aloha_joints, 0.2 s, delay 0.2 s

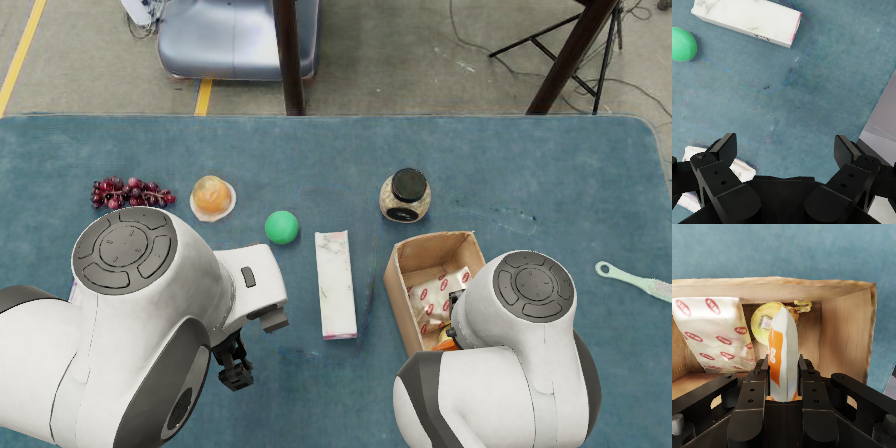R joints -6 -15 13 -160 0 147 35, 375 -218 145, 2 -6 -100, -96 -29 0, 20. L joints -10 -26 -11 -153 -9 128 7, 359 105 247, 2 -4 -100, -92 -39 0, 85. Camera 240 -28 888, 40 1 -92, 3 -100 0
[-0.171, -0.462, -0.201, -2.665, -0.150, 2.230, 0.123, 1.00, -0.099, -0.255, 0.219, -2.797, -0.006, 2.560, 0.614, 0.24]

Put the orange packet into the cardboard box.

[-0.171, -0.462, -0.201, -2.665, -0.150, 2.230, 0.123, 1.00, -0.104, -0.244, 0.221, -2.798, -0.013, 2.573, 0.619, 0.24]
